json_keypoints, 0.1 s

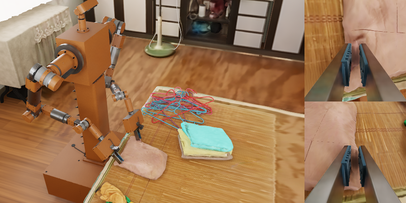R 303 -259 62, 70 -8 -71, -7 -100 5, 10. L 323 -37 58, 33 -19 -92, -10 -98 17, 10. Camera 915 -1411 1350, -28 78 -56, 94 34 0
{"right": {"points": [218.9, -249.3, 146.9, 303.9, -244.5, 60.9, 301.7, -274.3, 62.3]}, "left": {"points": [282.7, -14.3, 168.6, 321.4, -52.0, 60.4, 324.3, -22.6, 55.3]}}

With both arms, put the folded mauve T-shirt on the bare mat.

{"right": {"points": [218.7, -249.3, 146.8, 304.8, -228.4, 60.1, 300.9, -290.1, 63.5]}, "left": {"points": [282.7, -14.3, 168.5, 319.8, -67.6, 63.0, 325.8, -7.1, 52.6]}}
